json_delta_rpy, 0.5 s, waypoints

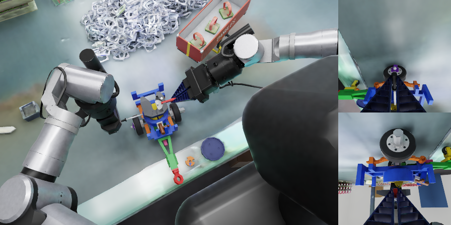R 385 -25 132, 11 77 -63, -99 16 3, 7. L 408 172 124, -3 -3 -100, 99 -16 -2, 10. Camera 92 151 918, 31 -17 -94, -48 -88 0

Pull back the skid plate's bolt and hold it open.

{"right": {"position": {"x": -0.7, "y": 0.4, "z": -0.3}, "grip": 0.00}, "left": {"position": {"x": -1.2, "y": -10.7, "z": 0.0}, "rotation": {"roll": 0.1, "pitch": 0.0, "yaw": 0.6}, "grip": 0.00}}
